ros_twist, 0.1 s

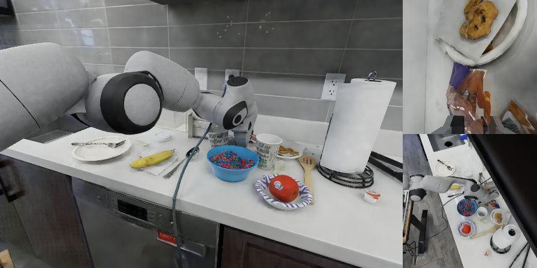R 890 -24 71, 54 1 -84, -82 -20 -53, 15. Camera 137 -371 400, 72 58 -38, 64 -77 1

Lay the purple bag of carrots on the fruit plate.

twist: {linear: {x: -0.053, y: -0.005, z: 0.140}, angular: {x: 0.02, y: -0.02, z: 0.01}}
gripper: {position: 0.009}
